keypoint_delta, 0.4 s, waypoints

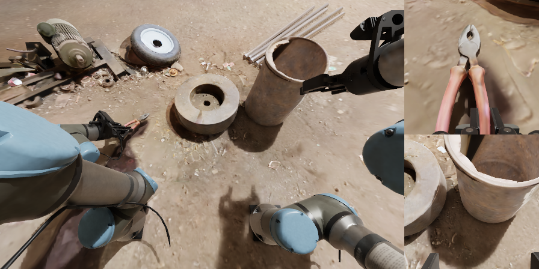R 325 331 294, -2 88 47, 100 1 1, 87. L -406 679 360, 41 77 48, 72 5 -69, 14. Camera 747, -2 90 43, 100 2 0

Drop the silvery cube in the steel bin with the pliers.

R500500500495500500504500500 L500512500490500510510501491
